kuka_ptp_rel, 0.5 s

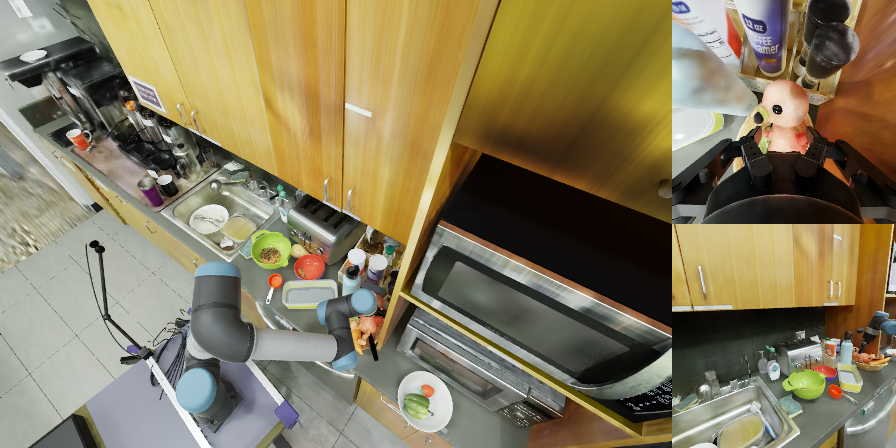R joints -224 -68 106 -141 -75 -55, 582 -288 120, 34 4 -94, 22 -98 4, 70. Camera 80 -481 1316, 51 36 -78, 58 -81 0

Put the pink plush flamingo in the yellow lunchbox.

PTP_REL {A1 0.56, A2 2.43, A3 -0.10, A4 -2.47, A5 -0.13, A6 0.57}
GRIP(69.9)
